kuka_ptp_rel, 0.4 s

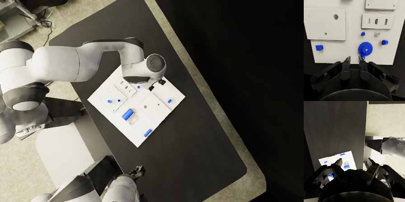R joints 1 -40 0 -153 1 113 45, 337 -241 315, 1 1 -100, -100 0 -1, 85. L joints 1 40 -19 -97 17 135 93, 653 72 67, 0 0 -100, -28 96 0, 29. Camera 546 -74 1176, 3 4 -100, 85 -52 0

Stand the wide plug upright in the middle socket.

L: PTP_REL {A1 -4.84, A2 2.94, A3 -0.13, A4 5.72, A5 0.25, A6 -3.09, A7 -3.23}
